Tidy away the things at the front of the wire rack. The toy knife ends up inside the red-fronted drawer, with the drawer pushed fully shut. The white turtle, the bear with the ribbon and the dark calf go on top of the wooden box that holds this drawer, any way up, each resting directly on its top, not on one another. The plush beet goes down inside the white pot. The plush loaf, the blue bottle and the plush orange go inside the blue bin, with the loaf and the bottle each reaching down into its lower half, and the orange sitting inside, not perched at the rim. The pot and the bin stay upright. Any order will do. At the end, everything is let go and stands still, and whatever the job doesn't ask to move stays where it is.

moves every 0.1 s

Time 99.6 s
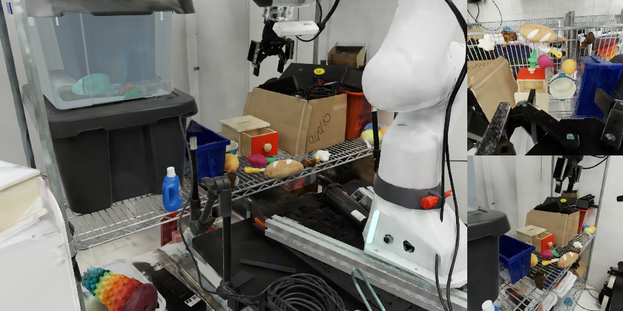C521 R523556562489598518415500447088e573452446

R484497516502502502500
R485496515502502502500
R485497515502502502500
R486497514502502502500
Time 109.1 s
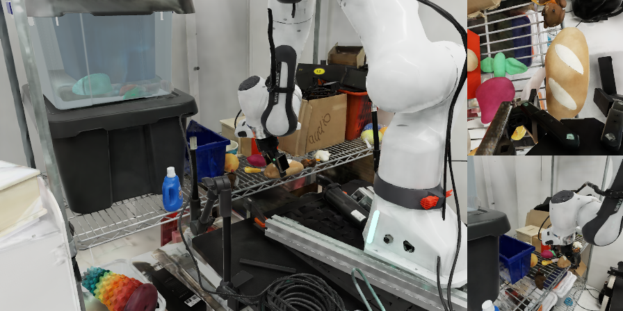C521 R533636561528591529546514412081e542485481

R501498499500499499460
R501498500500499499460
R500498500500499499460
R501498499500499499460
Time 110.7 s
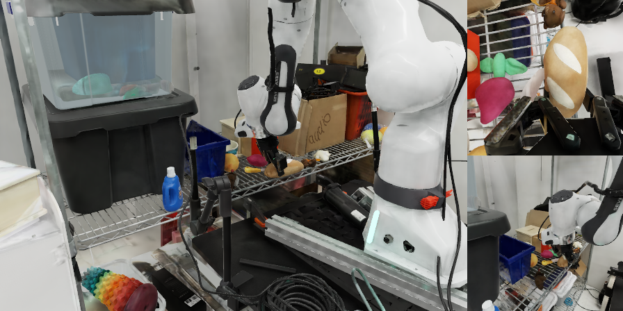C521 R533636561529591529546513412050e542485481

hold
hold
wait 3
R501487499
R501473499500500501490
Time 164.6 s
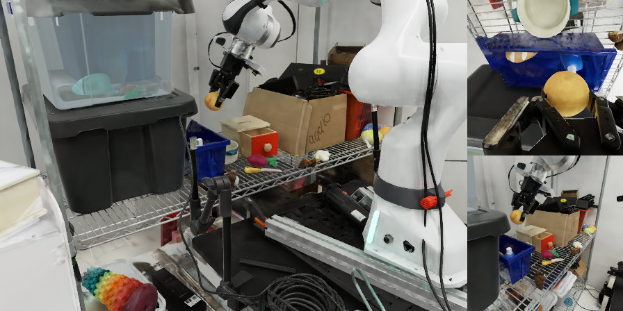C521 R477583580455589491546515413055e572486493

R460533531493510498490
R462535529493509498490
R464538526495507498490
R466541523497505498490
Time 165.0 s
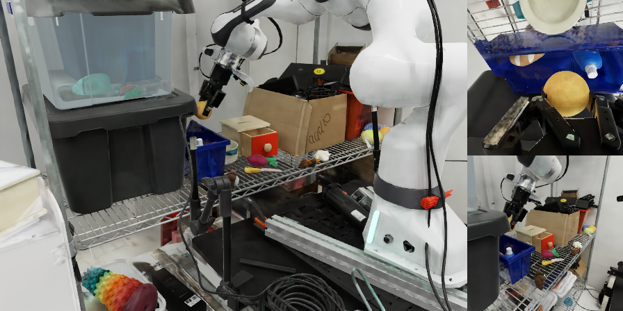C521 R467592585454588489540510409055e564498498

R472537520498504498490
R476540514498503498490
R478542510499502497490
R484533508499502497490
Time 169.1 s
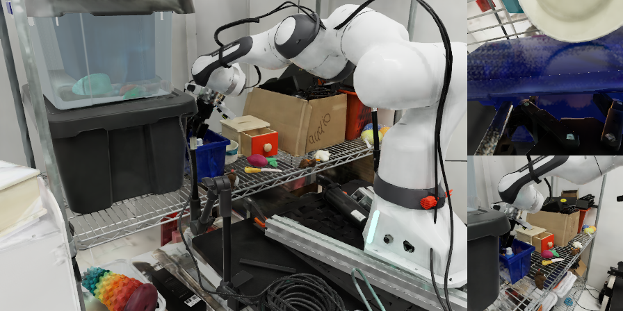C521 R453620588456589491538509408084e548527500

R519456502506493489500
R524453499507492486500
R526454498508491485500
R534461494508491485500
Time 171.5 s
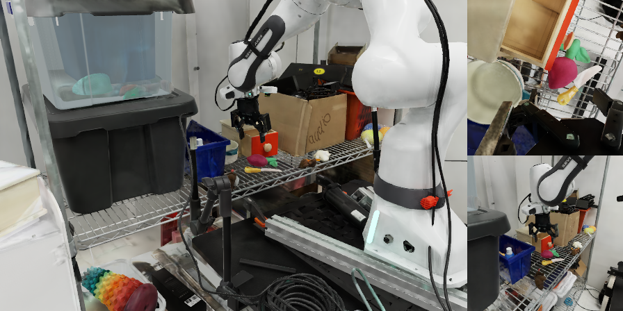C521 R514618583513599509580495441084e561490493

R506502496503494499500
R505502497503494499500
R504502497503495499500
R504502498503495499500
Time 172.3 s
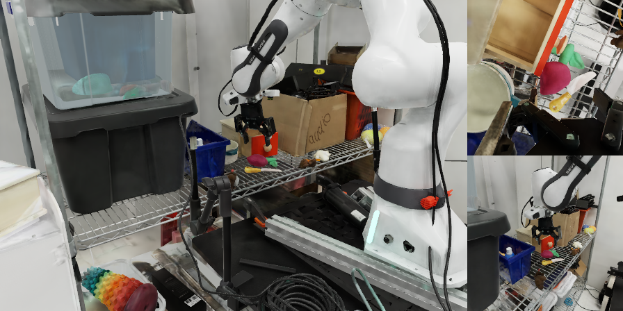C521 R517621582516598510582492444084e561490493

R497497499503497501500
R497497499503497501500
R497497499503497501500
R498496498502497501500
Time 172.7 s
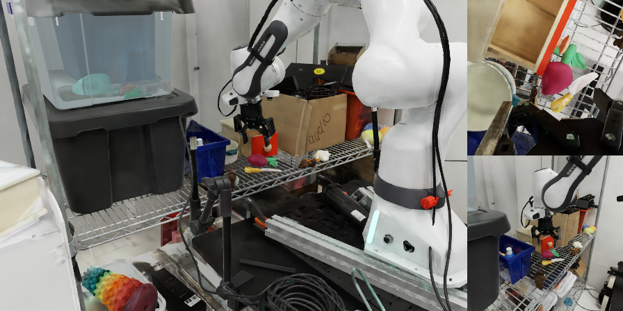C521 R517621582515598512583494445084e560489493

R499496498
R500496499
R501498499
hold
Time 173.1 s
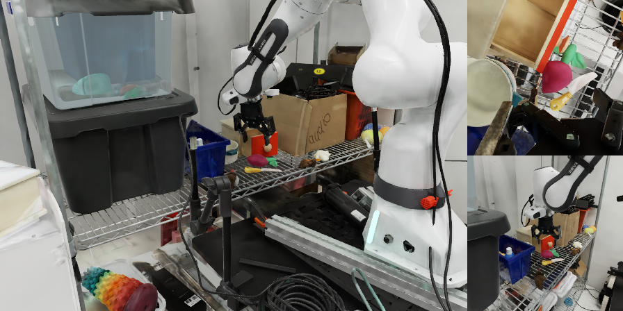C521 R517620582515598513584495446084e560488492

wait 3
R499501501
R499501501
R499501501
R499501501
R499501501
R499501501
R499501501
R499501501
R499501501
R499501501
R499501501
R500516504
R501528506500501501500
R501530507
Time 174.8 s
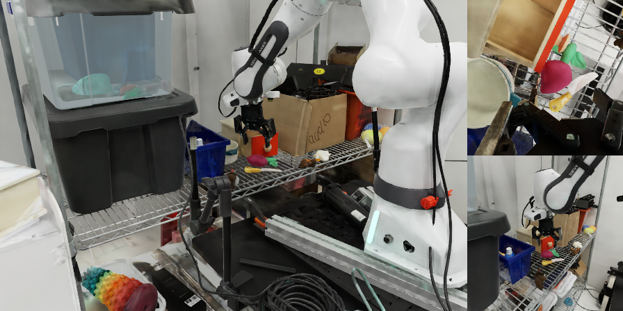C521 R517623581514598513584495446084e560489493

R502533509
R501530510
R501526511
R500522511
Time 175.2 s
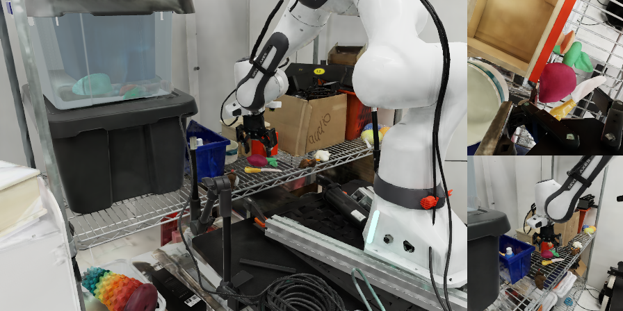C521 R518631582513598512584495445084e560494496

R499516510
R499513509
R499511508
R500511508
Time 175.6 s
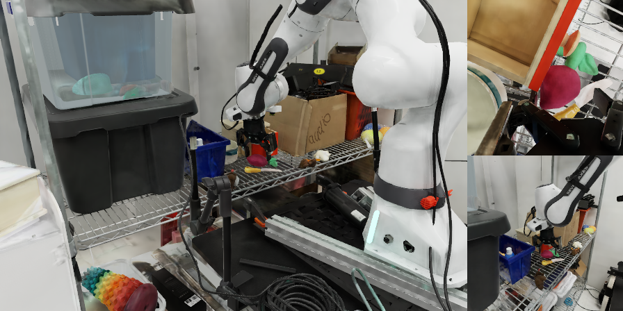C521 R518635583513598511584495445084e560497497

R500511508
R500511507
R500510507
R500509507
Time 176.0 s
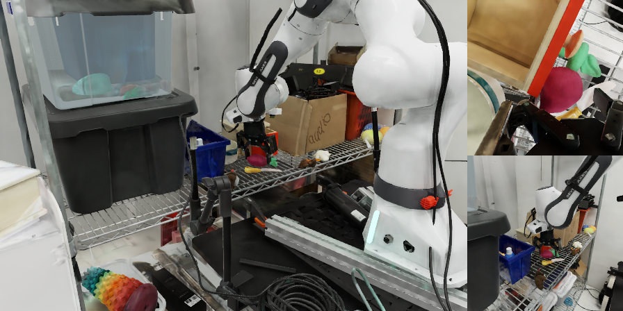C521 R519637583513598511584495445084e559499498

R500508507
R500506507
R500505506
R500504506
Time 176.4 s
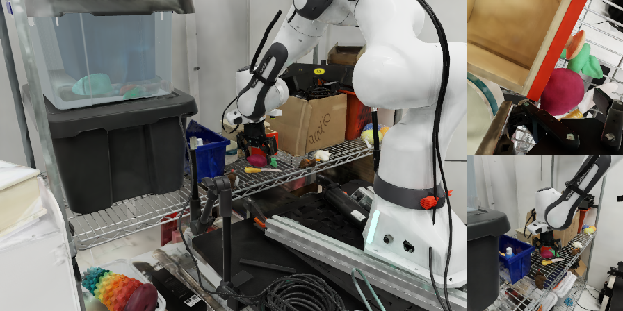C521 R519638583513598512584495445084e559500498

R500503505
R500503505
R499503505
R499503505
R499502503
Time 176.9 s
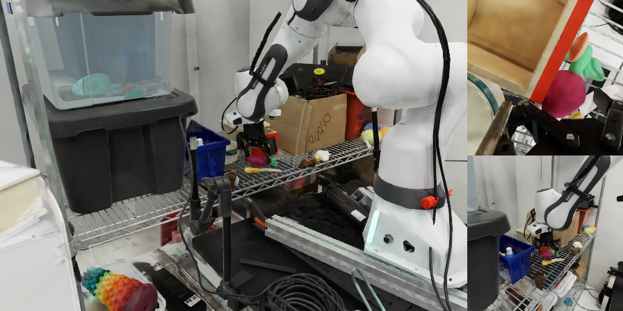C521 R519639584514598513584495446084e559501498

R500501502
hold
hold
hold
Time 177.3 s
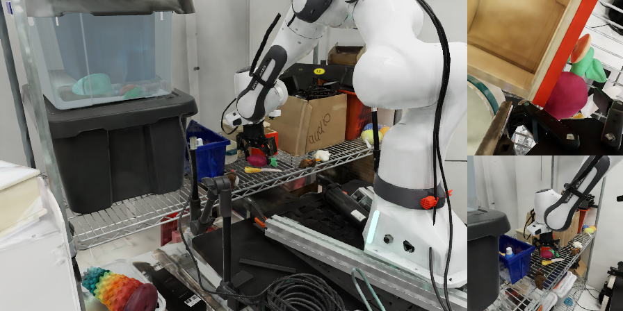C521 R519639585514598513584495446084e558501498

hold
R500499499499500500460
R500499499499500500460
R500499499499500500460
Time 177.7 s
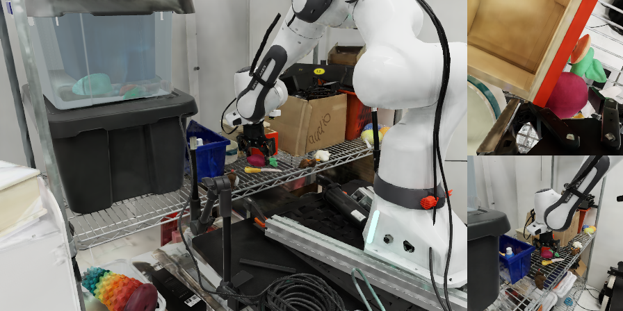C521 R519639585514598513584495446067e558501498

R500499499499500500460
R500499498499500500460
R500500498499500500460
R500500498499500500460
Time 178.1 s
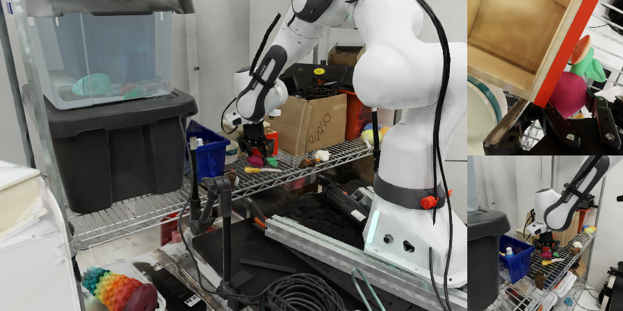C521 R519639585514598513584495446053e558501498

R500500498499500500460
R500500498
R500500498
R500500498
R500500498
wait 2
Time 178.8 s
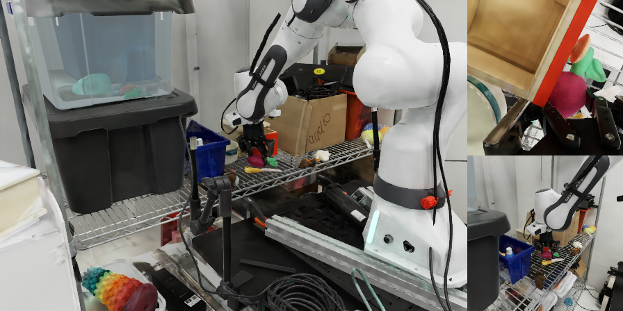C521 R519639585514598513584495446053e558501498

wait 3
R498487493500501502490
R496475486501503503490
R496462473502509508490
R496452460503514512490
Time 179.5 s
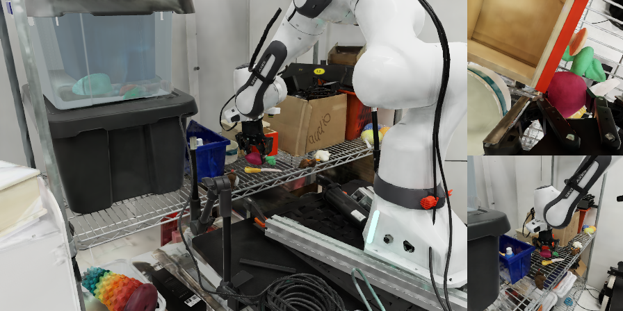C521 R516635583511599512582498442053e560497497

R498449449504518516490
R501450440504520517490
R500451442503521517490
R498451447502520517490
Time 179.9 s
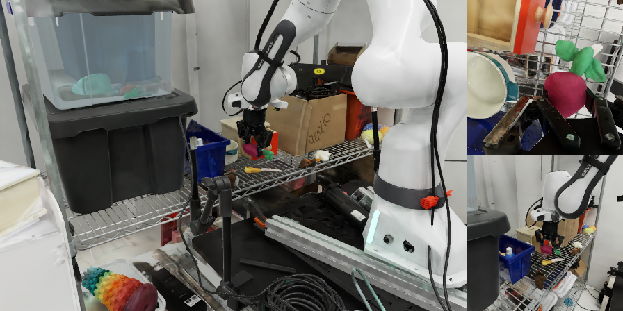C521 R513622571497599514569512429053e564483490

R490449468502520517490
R484447488502520517490
R479450509502521518490
R476454523501522518490
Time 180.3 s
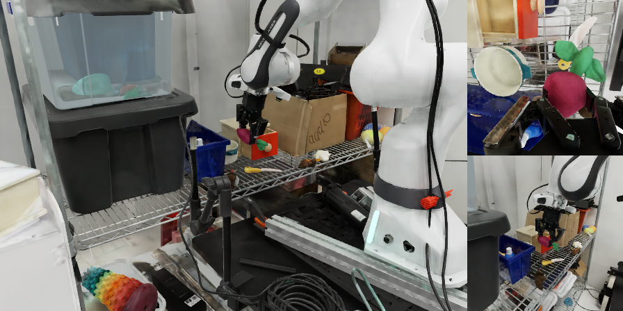C521 R506608568483597515551522417053e569475484

R477464531500521517490
R476471537500519517490
R479480535500516514490
R477488537499516514490
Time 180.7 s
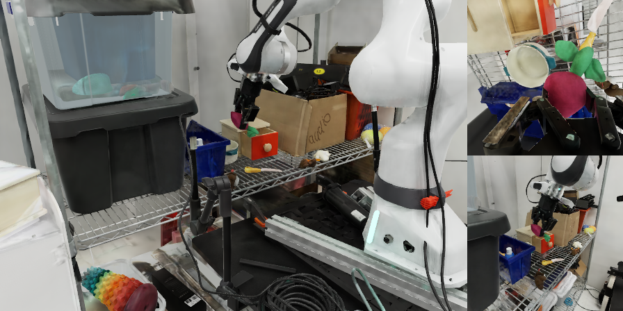C521 R500598577472594518533527410053e572475484

R474493540498516515490
R475497538497515514490
R474503541497515515490
R474508541496515514490
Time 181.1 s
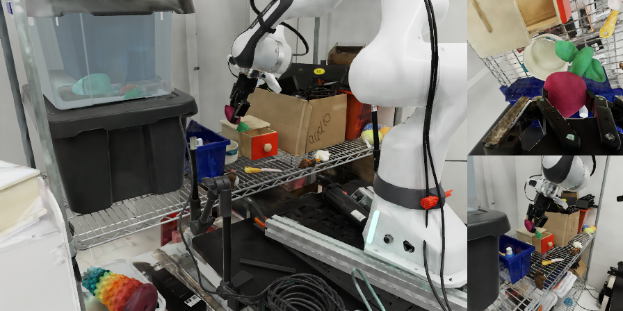C521 R493596586463591520517527405053e572480489

R475511539496514514490
R481510530498510510490
R485514524499507506490
R488516519500505504490
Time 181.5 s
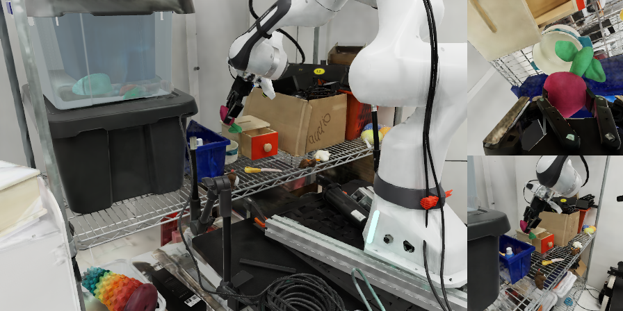C521 R488599593457588520507525403053e572488495

R489516516500504503490
R489515514501503502490
R489513512
R490512512
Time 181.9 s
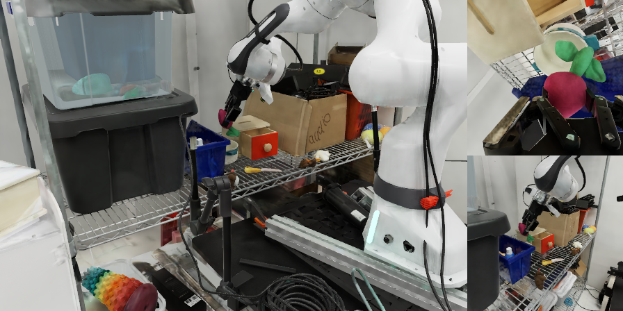C521 R486603595455587519505524403053e571492497

R491511511
R492511511
R494511511
R495510511502502499490
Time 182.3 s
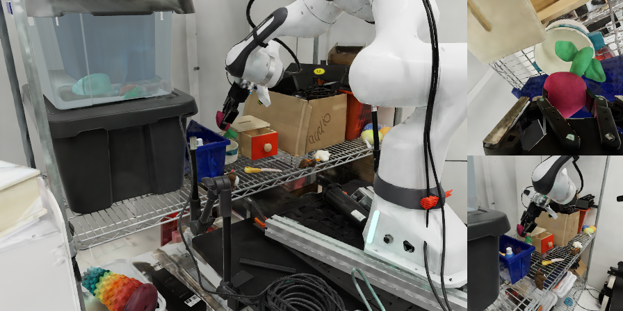C521 R484605596454587519505524403053e570495498

R497508510502502499490
R499506508502502498490
R500505507502502498490
R500504506502502498490
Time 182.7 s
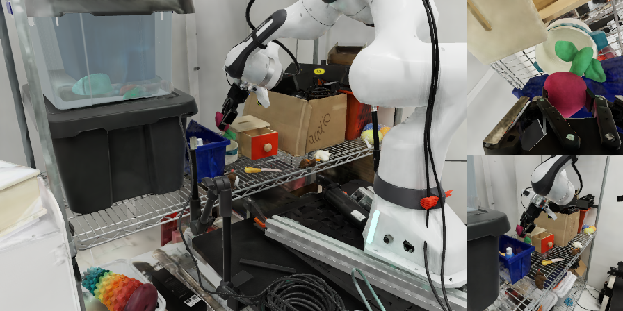C521 R484606597454586519504524403053e570496499

R500504506502502498490
R500504505502501498490
R500503504
R500502503
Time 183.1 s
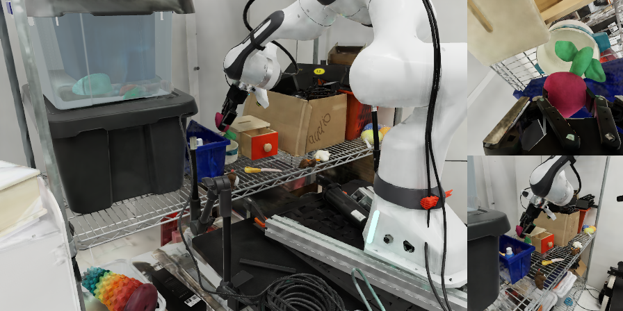C521 R483607598455587520504525403053e568497499

R501501503
R501500502
hold
hold
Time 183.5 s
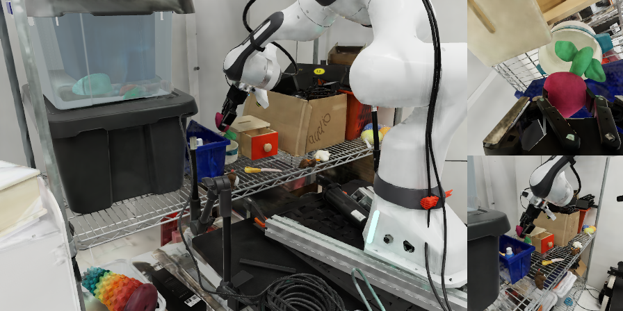C521 R484607599456587521504526403053e568497499

hold
hold
R497513501
R493527504
R493526504
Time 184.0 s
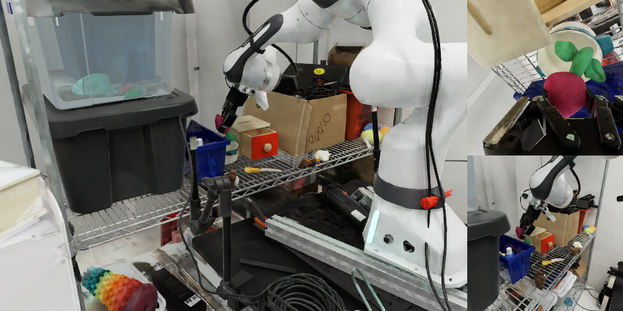C521 R483610599456587521504525403053e567499500

R491530506
R491529507
R491526508
R493518507
